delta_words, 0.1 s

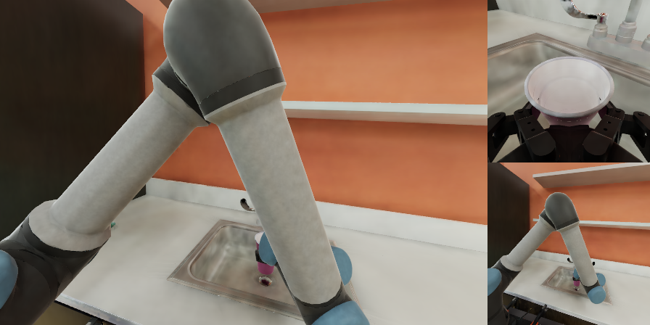R 110 403 580, -37 47 81, 91 0 41, 76. Camera 508, 1 16 99, 100 -6 0

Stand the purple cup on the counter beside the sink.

R right 13 up 10 near 1 cw 1 open 1
